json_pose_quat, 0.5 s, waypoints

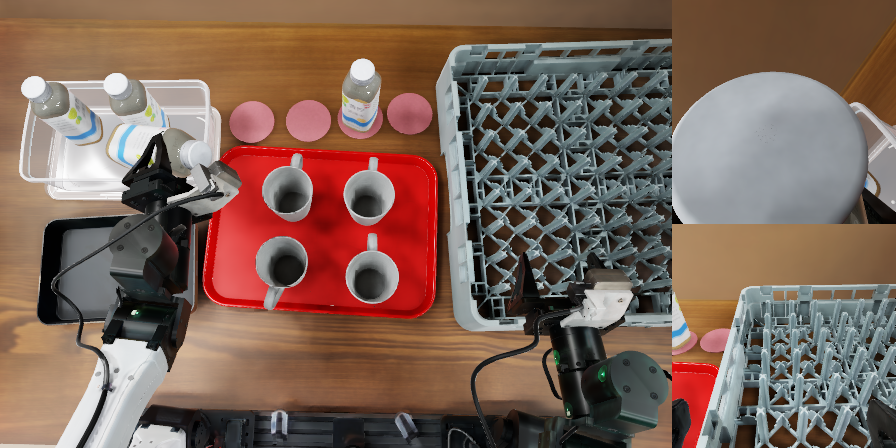R 252 -275 233, 96 1 -27, 1 -100 -1, 88. L 394 244 253, 98 9 -18, -12 -45 -89, 56. Camera 145 5 880, 23 2 -97, 2 -100 -2
{"right": {"position": [0.252, -0.275, 0.233], "rotation": [0.005, -0.796, -0.002, -0.605], "gripper": 0.088}, "left": {"position": [0.394, 0.244, 0.253], "rotation": [0.365, -0.669, 0.378, -0.526], "gripper": 0.056}}

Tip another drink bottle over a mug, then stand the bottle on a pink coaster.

{"right": {"rotation": [0.004, -0.796, -0.001, -0.606]}, "left": {"position": [0.416, 0.153, 0.174], "rotation": [0.481, -0.438, 0.661, -0.376], "gripper": 0.015}}
